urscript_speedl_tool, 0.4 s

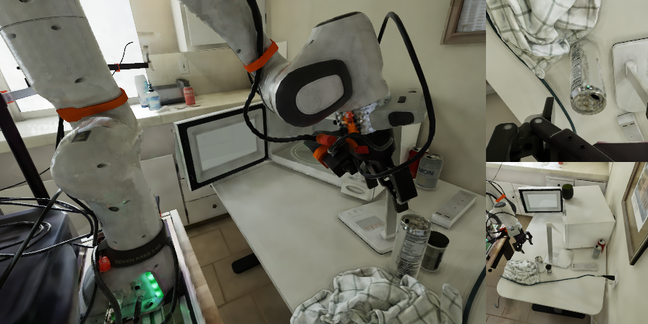R 264 291 402, 35 94 0, -9 4 100, 88. Camera 518, -4 42 91, 100 9 0

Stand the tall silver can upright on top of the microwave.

speedl(in_tool([-0.006, 0.004, 0.023, -0.01, -0.05, 0.05]), a=5)
rq_move(1)
